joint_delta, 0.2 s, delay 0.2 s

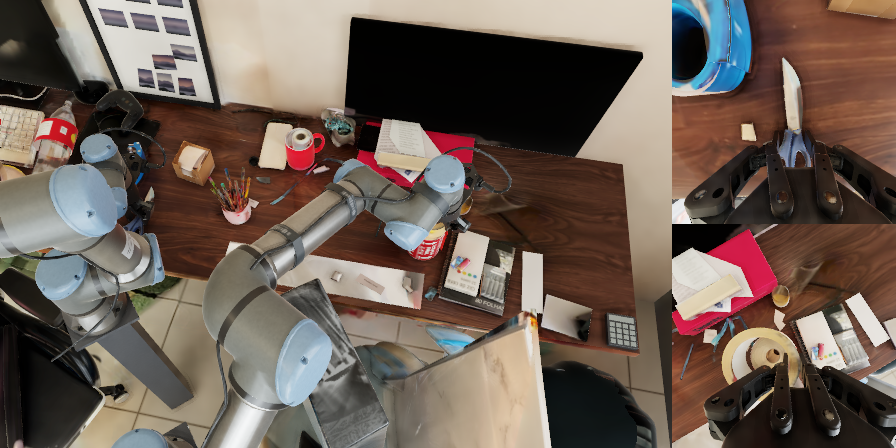R joints -71 -131 -66 -57 90 0, 821 -85 163, 26 8 -96, 31 -95 0, 18. L joints -14 -75 -157 -38 90 31, 182 418 17, -1 0 -100, 70 -72 0, 42. Camera 235 -535 1326, 27 43 -86, 86 -52 0

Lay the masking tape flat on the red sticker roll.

R500492486523500500527 L501493500506500501516
